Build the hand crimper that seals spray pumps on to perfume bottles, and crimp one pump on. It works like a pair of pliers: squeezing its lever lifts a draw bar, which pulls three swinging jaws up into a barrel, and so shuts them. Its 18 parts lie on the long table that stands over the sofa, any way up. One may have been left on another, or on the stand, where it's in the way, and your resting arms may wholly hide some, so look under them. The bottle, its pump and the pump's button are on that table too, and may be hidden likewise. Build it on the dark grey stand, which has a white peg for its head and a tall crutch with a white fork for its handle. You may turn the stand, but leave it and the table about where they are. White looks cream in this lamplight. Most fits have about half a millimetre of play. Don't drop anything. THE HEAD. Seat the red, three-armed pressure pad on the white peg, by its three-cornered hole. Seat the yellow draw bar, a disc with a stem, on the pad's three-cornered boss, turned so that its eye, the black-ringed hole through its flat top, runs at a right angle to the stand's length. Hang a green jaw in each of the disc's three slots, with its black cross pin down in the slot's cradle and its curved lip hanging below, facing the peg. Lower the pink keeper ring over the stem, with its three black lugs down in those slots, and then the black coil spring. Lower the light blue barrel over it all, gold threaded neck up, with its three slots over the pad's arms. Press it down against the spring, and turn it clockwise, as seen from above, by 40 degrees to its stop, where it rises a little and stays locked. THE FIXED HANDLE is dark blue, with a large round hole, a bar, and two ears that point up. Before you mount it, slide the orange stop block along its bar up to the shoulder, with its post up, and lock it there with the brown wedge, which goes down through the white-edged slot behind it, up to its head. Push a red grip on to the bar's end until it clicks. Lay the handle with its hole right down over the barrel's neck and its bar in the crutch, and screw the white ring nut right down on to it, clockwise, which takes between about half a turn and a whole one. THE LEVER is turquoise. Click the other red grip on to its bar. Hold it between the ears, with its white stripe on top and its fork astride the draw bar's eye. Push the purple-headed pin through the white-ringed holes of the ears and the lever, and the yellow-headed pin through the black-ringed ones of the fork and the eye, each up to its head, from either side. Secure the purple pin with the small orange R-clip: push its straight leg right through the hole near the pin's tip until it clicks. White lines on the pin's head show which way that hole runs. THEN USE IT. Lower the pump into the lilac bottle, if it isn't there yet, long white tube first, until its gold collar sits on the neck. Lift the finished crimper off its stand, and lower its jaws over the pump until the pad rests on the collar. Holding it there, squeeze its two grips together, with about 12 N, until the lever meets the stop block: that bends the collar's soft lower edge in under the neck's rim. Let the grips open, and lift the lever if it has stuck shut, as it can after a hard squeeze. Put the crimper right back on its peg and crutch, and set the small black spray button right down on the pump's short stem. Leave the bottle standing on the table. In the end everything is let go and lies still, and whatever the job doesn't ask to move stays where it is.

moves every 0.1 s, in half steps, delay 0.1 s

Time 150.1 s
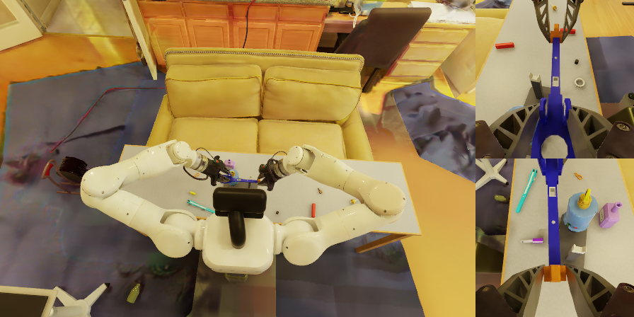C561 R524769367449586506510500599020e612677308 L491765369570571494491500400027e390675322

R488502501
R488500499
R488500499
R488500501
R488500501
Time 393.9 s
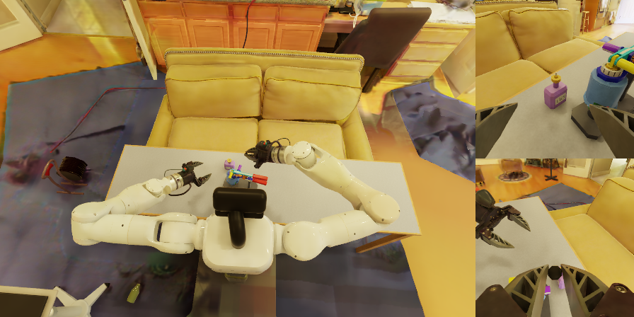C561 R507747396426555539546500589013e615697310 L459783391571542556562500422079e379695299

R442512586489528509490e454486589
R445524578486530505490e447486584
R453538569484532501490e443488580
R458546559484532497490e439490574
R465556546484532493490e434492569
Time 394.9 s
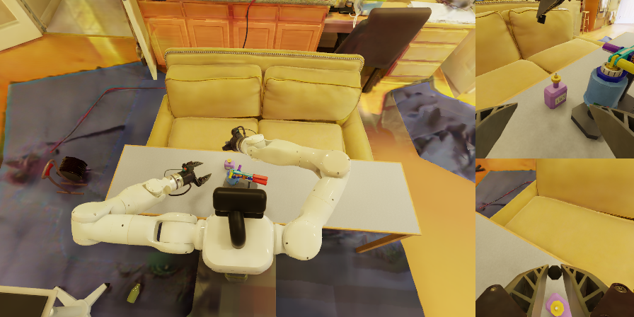C561 R486770422461573556589514544013e583692347 L459783391571542556562500422079e379695299

R499556482485520481490e440500530
R501548478485518481490e443500524
R502540476487516483490e451500519
R505532478491512487490e459502515
R505526482493510488490e469502510
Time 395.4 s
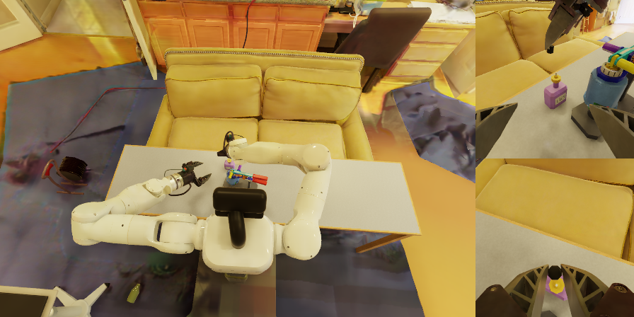C561 R486781417480584551596505529013e570692353 L459783391571542556562500422079e379695299

R505518486493508490490e474502508
R501510492496504494490e486500505
Re496500500
hold
hold
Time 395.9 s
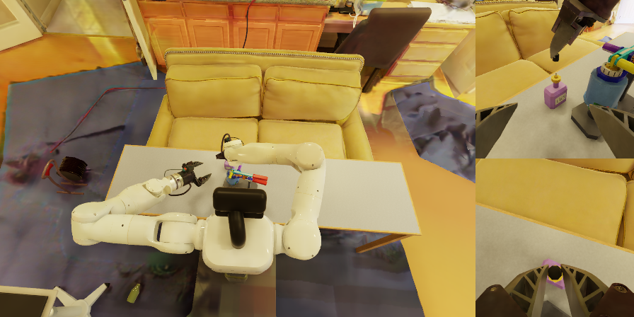C561 R487784414488587548597500525013e566692355 L459783391571542556562500422079e379695299

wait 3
R500510500
R500516500
R500518500
R498514500
R498514500
R498514500
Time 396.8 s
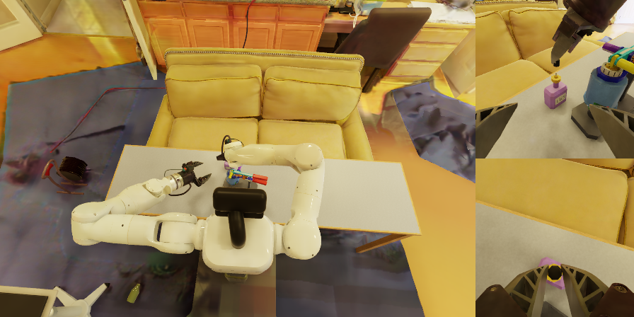C561 R487788414488587548597500525013e565694355 L459783391571542556562500422079e379695299

R498514500
R498508500
hold
hold
hold
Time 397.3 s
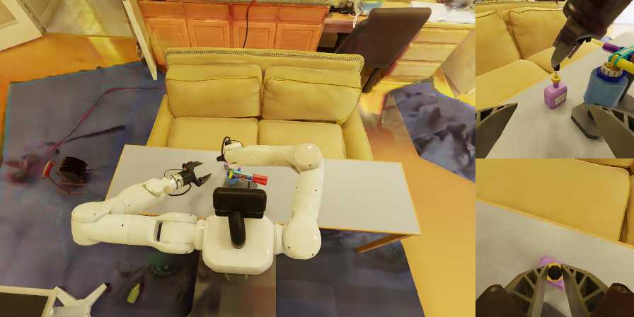C561 R487790414488587548597500525013e565695355 L459783391571542556562500422079e379695299

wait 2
R500502500
R500506500
R500508500
R500508500
R500508500
R500510500
R500510500
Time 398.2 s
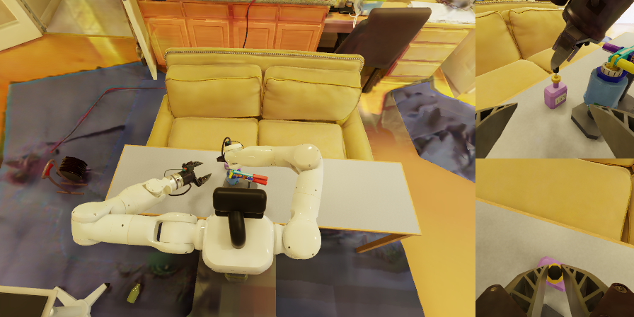C561 R487792414488587548597500525013e564696355 L459783391571542556562500422079e379695299

R500508500
R500508500
R500508498
R500510498
R498510500
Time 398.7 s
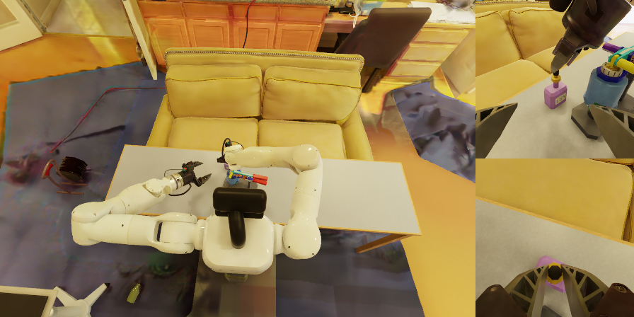C561 R487794414488587548597500525013e564697356 L459783391571542556562500422079e379695299

R500508498
R500500500
R500500500500500500490
R500500498
hold
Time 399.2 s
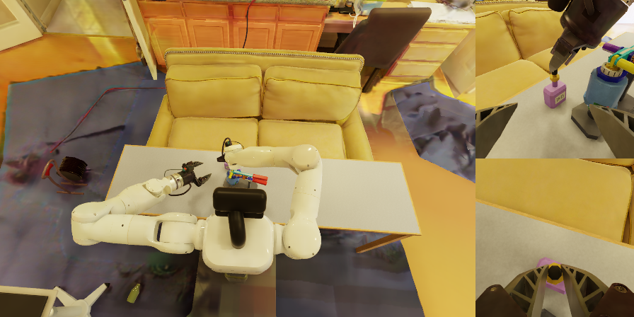C561 R487794415488586549597500524013e564697356 L459783391571542556562500422079e379695299

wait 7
R502502498
hold
hold
R500500500500500500514
R500500500500500500514
